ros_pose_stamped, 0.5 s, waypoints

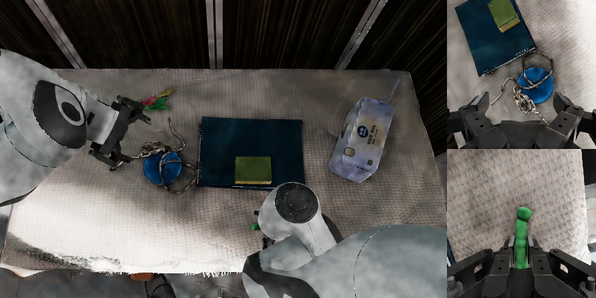R 319 -107 21, 0 0 -100, -99 13 0, 14. L 463 218 194, 11 -41 -91, -90 34 -26, 85. Camera 201 4 851, 37 3 -93, 9 -100 1
right_pose: {position: {x: 0.3189, y: -0.1071, z: 0.0213}, orientation: {x: 0.659, y: -0.752, z: 0.002, w: 0.001}}
right_gripper: {position: 0.0145}
left_pose: {position: {x: 0.4634, y: 0.2181, z: 0.1937}, orientation: {x: 0.536, y: -0.817, z: 0.204, w: 0.068}}
left_gripper: {position: 0.0849}

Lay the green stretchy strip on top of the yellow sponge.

right_pose: {position: {x: 0.3289, y: -0.1034, z: 0.0553}, orientation: {x: 0.666, y: -0.746, z: 0.001, w: 0.000}}
right_gripper: {position: 0.0004}
left_pose: {position: {x: 0.4633, y: 0.2182, z: 0.1937}, orientation: {x: 0.536, y: -0.817, z: 0.204, w: 0.067}}
left_gripper: {position: 0.0850}
